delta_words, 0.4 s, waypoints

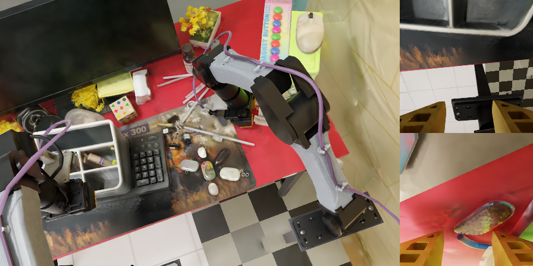R 48 854 377, 41 91 -10, 19 2 98, 38. L -335 666 101, 0 100 -1, 97 0 23, 36. Camera 865, -10 93 36, 99 11 0

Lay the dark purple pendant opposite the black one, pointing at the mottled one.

R left 16 up 1 away 12 cw 15 close 1 L right 0 open 1
